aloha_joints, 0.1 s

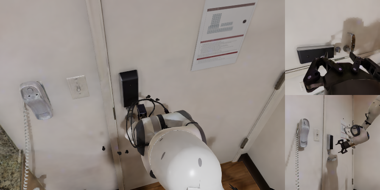R joints -35 27 21 -110 165 157 88, 732 -178 174, 92 -9 -37, -37 2 -93, 89. Camera 144 -2 950, 65 -21 -73, -30 -95 0
[-0.608, 0.477, 0.366, -1.913, 2.875, 2.744, 1.541, 1.00]

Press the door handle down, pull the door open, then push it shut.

[-0.476, 0.505, 0.213, -1.948, 2.882, 2.653, 1.600, 1.00]
